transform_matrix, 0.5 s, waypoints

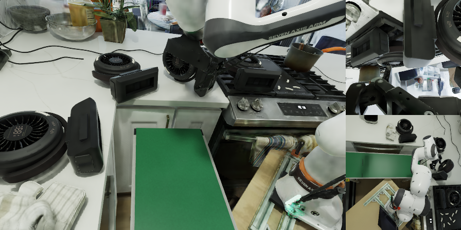R 497 36 259, 12 -79 -60, 99 10 7, 88. Camera 180 637 486, 44 -64 -63, -74 -66 15
matrix: -0.007 0.993 0.117 0.497 0.608 0.097 -0.788 0.036 -0.794 0.065 -0.605 0.259; gripper: 0.088

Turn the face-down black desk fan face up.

matrix: -0.010 0.994 0.109 0.508 0.565 0.096 -0.819 0.017 -0.825 0.053 -0.563 0.247
